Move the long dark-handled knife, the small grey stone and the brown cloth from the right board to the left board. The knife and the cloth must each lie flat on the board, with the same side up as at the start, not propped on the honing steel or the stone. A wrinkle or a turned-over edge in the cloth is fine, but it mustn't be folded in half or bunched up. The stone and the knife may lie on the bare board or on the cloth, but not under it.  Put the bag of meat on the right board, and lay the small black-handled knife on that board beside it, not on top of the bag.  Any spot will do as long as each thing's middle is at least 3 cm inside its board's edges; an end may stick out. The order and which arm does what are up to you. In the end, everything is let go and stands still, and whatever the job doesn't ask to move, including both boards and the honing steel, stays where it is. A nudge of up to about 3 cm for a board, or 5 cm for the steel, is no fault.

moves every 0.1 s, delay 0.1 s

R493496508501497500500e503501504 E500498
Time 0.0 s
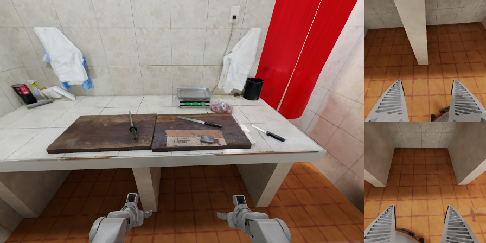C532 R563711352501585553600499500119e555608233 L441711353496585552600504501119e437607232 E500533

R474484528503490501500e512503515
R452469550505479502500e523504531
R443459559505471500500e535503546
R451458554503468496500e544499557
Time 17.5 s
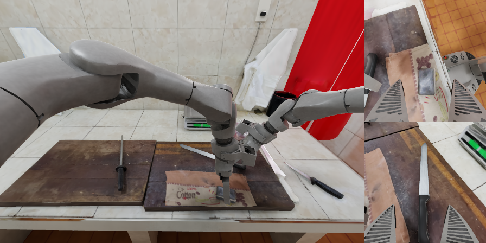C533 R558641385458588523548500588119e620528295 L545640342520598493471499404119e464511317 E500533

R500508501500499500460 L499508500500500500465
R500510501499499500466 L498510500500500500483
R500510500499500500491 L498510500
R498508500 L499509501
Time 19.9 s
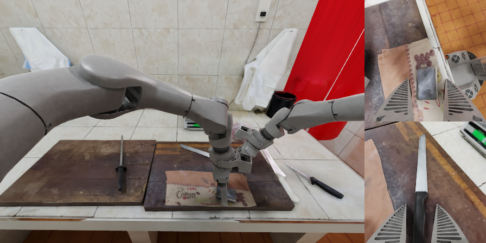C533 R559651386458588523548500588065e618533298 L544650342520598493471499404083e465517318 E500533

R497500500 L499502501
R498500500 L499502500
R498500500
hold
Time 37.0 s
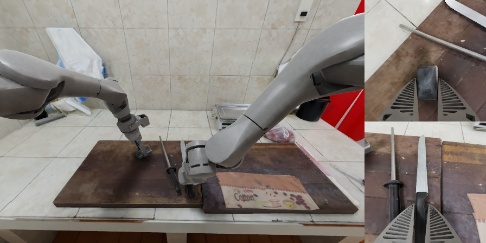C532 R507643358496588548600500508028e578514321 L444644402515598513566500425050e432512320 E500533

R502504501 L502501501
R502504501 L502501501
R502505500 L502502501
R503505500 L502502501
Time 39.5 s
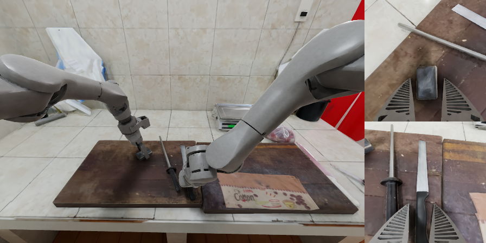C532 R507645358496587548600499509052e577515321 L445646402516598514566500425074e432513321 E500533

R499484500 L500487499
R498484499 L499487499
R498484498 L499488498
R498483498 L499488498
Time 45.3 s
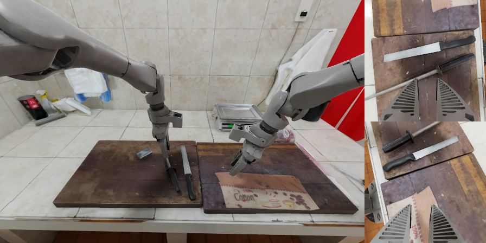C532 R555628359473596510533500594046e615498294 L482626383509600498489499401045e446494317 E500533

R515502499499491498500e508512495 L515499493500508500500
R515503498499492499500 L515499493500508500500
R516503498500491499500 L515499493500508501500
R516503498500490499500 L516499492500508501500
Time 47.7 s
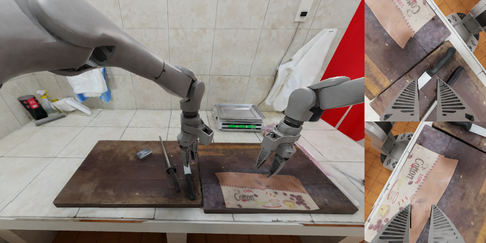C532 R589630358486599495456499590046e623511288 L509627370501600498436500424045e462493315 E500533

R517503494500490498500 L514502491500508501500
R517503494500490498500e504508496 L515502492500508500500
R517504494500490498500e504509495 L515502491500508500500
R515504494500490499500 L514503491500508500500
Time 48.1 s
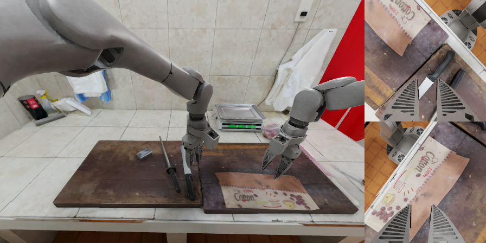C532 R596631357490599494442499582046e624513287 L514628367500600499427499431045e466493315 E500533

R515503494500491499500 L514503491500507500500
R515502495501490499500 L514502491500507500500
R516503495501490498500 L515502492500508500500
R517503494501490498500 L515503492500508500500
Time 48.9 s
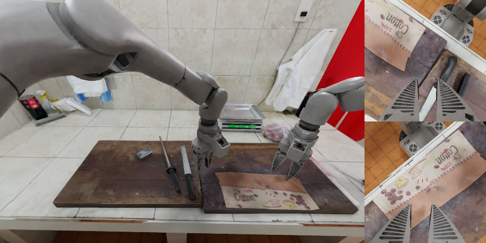C532 R608632356496600496422499563046e626515284 L523630363498600501415499447045e472495313 E500533

R515504492500491499500 L514502491500508500500
R515503493501490499500 L515502491500508499500
R515503494501490499500 L514503491500508499500
R515502495501490500500 L515504490500508500500
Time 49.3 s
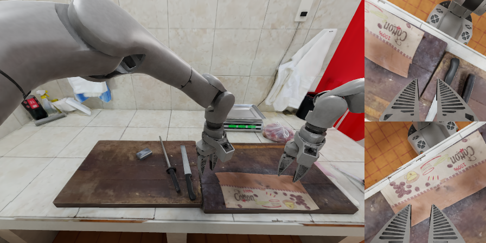C532 R613633354498600497416500554046e627518283 L527631361498600502411499455045e475495313 E500533

R515501496501490499500 L515504491500508500500
R515502493501490499500 L515503490500508500500
R514502494501490500500 L514503490500507500500
R515501495501491500500 L514504491500508500500e501507502
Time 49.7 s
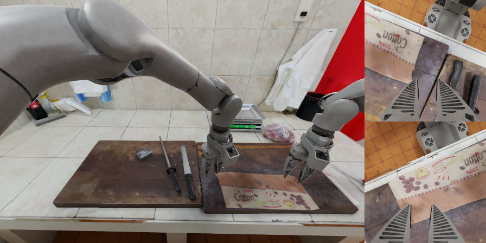C532 R620634353499600500408499539046e628519281 L533632358497600504406499465045e478497312 E500533

R515502494501491499500 L514504491500508500500e499507503
R509502493500495499500 L508504492499504499500
R507501494500495500500 L507503493500503499500
R510501496501493500500 L509502493500505499500
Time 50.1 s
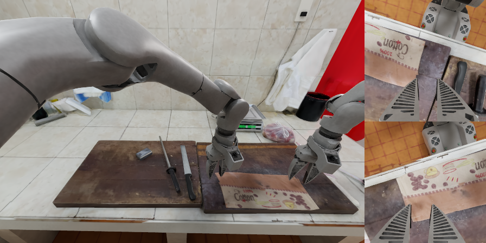C532 R623634352500600501405499532046e629520279 L536633356498600505404499472045e478499312 E500533

R511501495501493500500 L511502493500506500500
R510502494500494500500e501495497 L511502494500505500500
R509501495500495499500e500493498 L509502493500505500500e499506502
R511499497501495498500 L508502493500504500500e497506503
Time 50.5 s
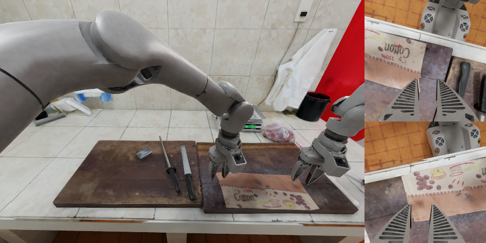C532 R627635351499600503403499523046e629520278 L540633355498600506402499479045e480500312 E500533

R507500497501496499500 L505503494499502499500
R506502494499496500500 L504502495499502499500
R507501494499496500500 L505501495500503500500
R507501495500497500500 L507502495500504500500
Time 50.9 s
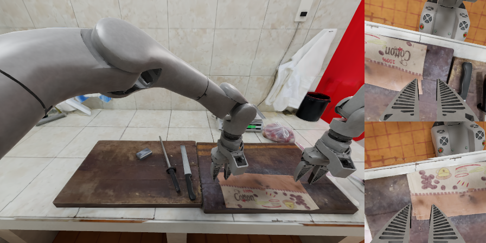C532 R630635351500600504401499517046e630520277 L541634354498600506402499482045e480501313 E500533

R506501495500497500500 L507501495500503499500
R505500497500497500500e500494499 L506501495499503499500
R504500497500497500500e500492500 L505501496
R507499499 L505501496
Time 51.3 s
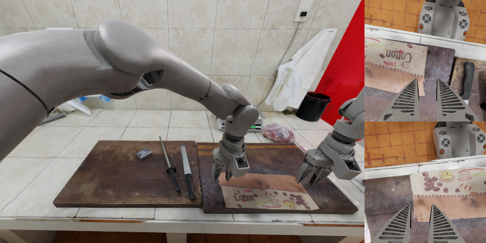C532 R631636350499600504401498513046e630519277 L542635353498600507401499485045e480502312 E500533

R506499499500498499500 L505501495500502500500e497505503
R506501497 L505500496e496505503
R506502496500498499500 L502502496499501500500
R506502494 L502502497
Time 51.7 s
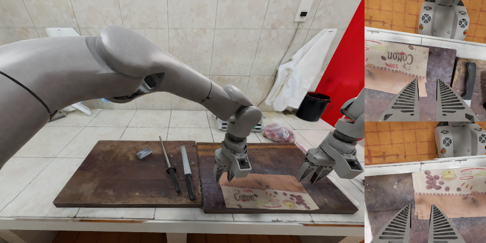C532 R632635351499600505401499510046e630518276 L543635352498600507401499487045e480503313 E500533

R504502495499498499500 L503501496500502499500
R505502495499498499500 L504501495
R506503494 L504500497500502499500
R506503493499498500500 L504499499
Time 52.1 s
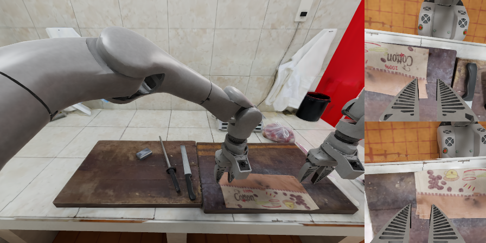C532 R633635351499600506400499508046e630518276 L544635352498600507401499489045e480503313 E500533

R506502493 L505500497499502500500
R505501494499498499500 L505500497
R505501495 L504501496500502500500
R503502494 L503500496
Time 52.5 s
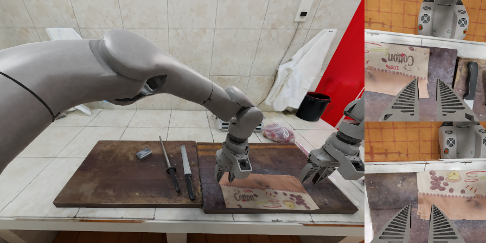C532 R634635351499600506400499506046e630519275 L545636352498600507400499491045e481504313 E500533

R503502494 L503500497e497502502
R504502494 L502499499e496502502
R504502494 L500501497
R502501496
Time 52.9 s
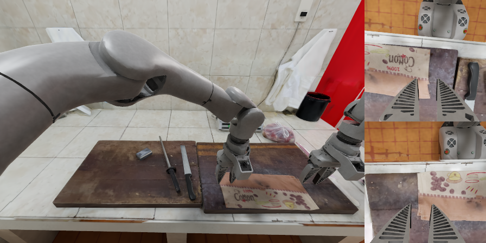C532 R634636350500600506400499505046e630519275 L545636351498600507400499492045e480504313 E500533

R501500498
R501500498
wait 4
R501505499 L500505500
R501509499 L500509499
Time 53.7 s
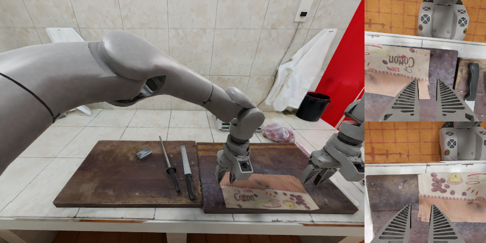C532 R635636349500600505400500505046e630519275 L545636351498600507400499492045e480505313 E500533

R500511499 L500511499
R500511499 L501510499
R500510499 L501509500
R500509499 L501508500
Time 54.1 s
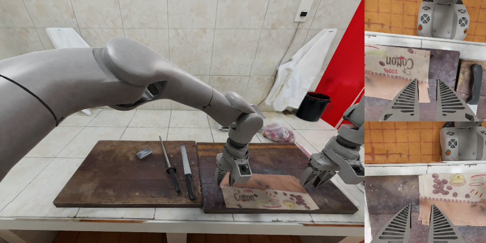C532 R635640348500600505400500505046e630520275 L545640350498600507400499491045e481507314 E500533

R500508499 L501507500
R500508500 L501507499
R500507500 L501506500e497507503
R500506500 L500506500e496507503
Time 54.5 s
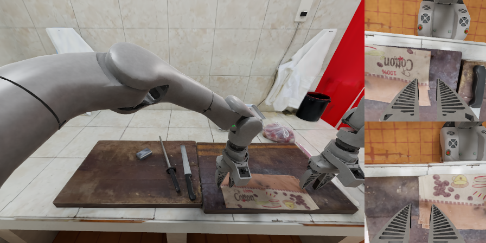C532 R635642348500600505400500505046e630521275 L546642350498600507400499492045e481508314 E500533

R500505501 L500506499
R500505501 L499505500
R500505500 L500504500
R500504501 L500504500
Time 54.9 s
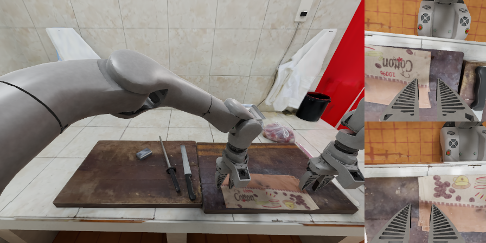C532 R636644348500600505400500505046e630522275 L545644350498600507400499491045e481511315 E500533

R500504501 L501503500
R500504501 L500503501
R500504501 L500503501
R501504501 L501503500
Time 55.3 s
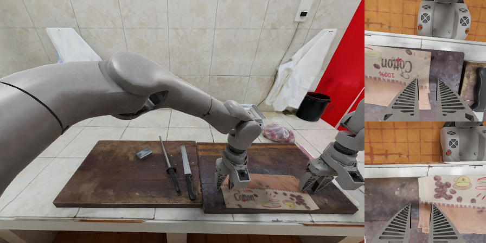C532 R636645347500600505400500505046e630522275 L545645350498600507400499491045e481511315 E500533

R500503501 L501503500
R500503501 L501504500e496505503
R500504501 L500504500e496506503
R500504501 L499504499
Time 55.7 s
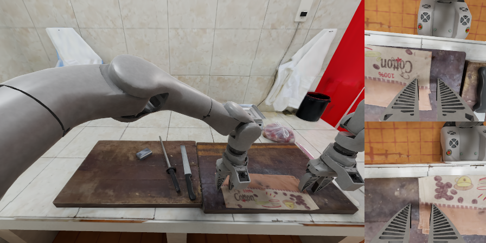C532 R636646347500600505400500505046e630522275 L546646350499600507400499492045e481513315 E500533

R500504501 L499503500
R501503501 L500502500
R501502501
R500501502
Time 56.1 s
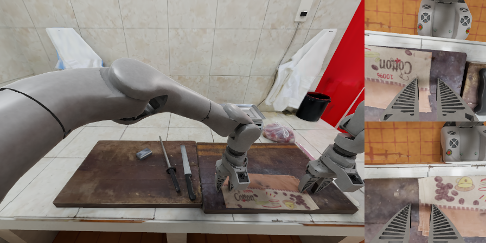C532 R636647347500600505400500505046e630523275 L546647350499600507400499491045e480514315 E500533

R500501502
hold
hold
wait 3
R499500500501500501460 L500501500500500499460
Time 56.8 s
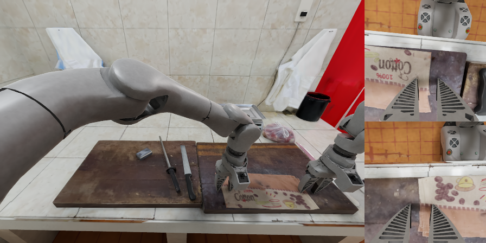C532 R636647347500600505400500505046e630523275 L546647350498600507400499491045e480514315 E500533

R499501500501500501460 L500501500500500499460
R502501500500500499472 L498502500499500500474
R497502499500500500493 L501501500499500500493
R499501498500500500493 L501501499500501500493
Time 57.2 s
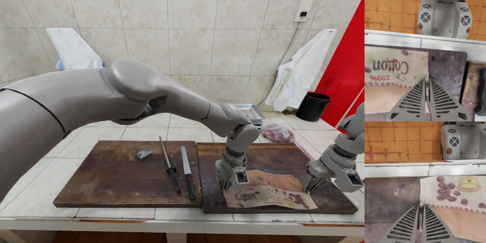C532 R636647348500600506400500506008e631523275 L545648350499600507400500491008e480514316 E500533

R499501498500500501493 L501500497500501500493
L501500498
hold
hold
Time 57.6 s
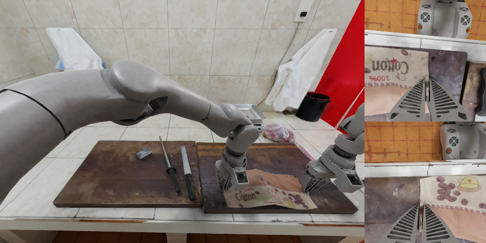C532 R636648348499600506400499506008e631523275 L545648350499600507400499492008e480514316 E500533

hold
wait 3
R500494499 L501494499
R499488499 L501488499
R498484502 L501484500
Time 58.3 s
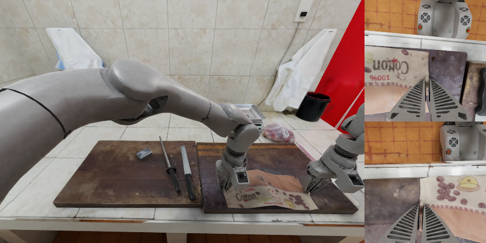C532 R636646347500600506400499506008e631523274 L546646350499600507400500492008e480513315 E500533

R497483502 L500483501
R496483502 L500483501
R496484502 L500484501
R496484503 L501484501
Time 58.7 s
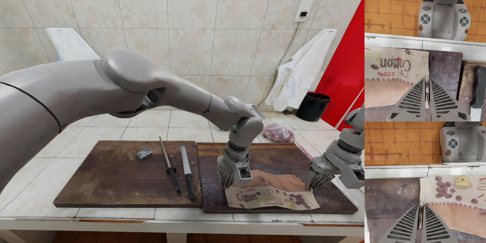C532 R636641347500600506400499506008e631521273 L546641349499600507400500492008e479510315 E500533

R496483502500500500493 L501483501
R497489502 L500489501
R496489502 L499490501
R494487502 L500487501
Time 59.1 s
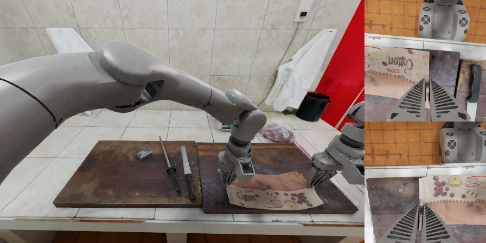C532 R635635347500600505400500506008e631519273 L547635349499600507400500492008e479506315 E500533

R493484502 L500484501e502487495
R493484502 L500484501e502486494
R494487502e499490501 L501486502
R492489502e499490501 L498489501
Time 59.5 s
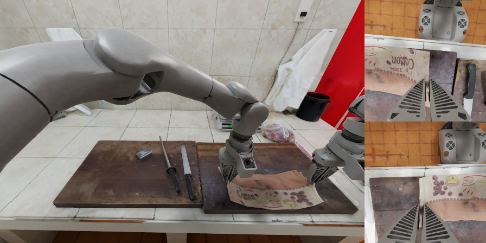C532 R633631346500600505400500506008e631518272 L547631350499600507400500492008e479502314 E500533

R489486508 L495489500
R487488507 L491490502
R486490504 L489491502
R486491503 L488491502e494485497
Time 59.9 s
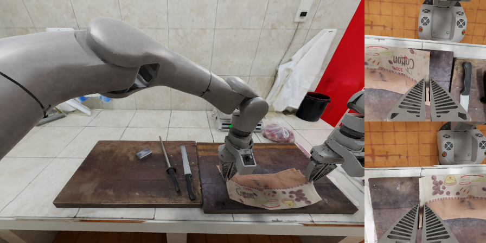C532 R629627347500600505400500506008e631515272 L545627349499600507400499493008e477499313 E500533

R486491504 L488491502e495484496
R486491504 L488490504
R486491505 L488491503
R486492505 L486493502
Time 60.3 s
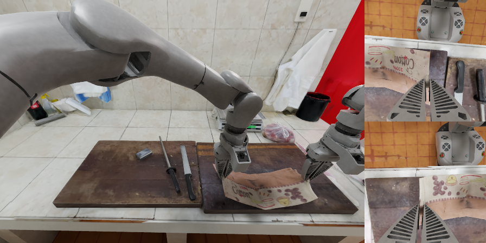C532 R623624347500600505400499505008e631513272 L540624350499600507400499493008e473494313 E500533

R485493505 L485494502
R485494505 L485494503
R485494505 L485494503e494487495
R485494505 L485495503e495486494
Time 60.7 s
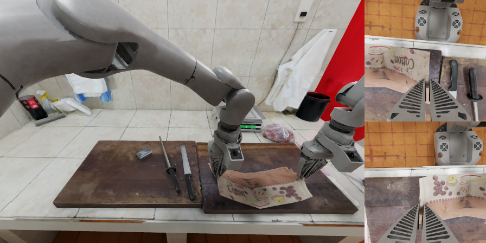C532 R618622347500600505400499505008e630511273 L534622350499600507400499492008e469490312 E500533

R485494505e499502503 L486493503
R485494504e500503502 L486493502
R483495502 L485494502
R488496504 L491496502
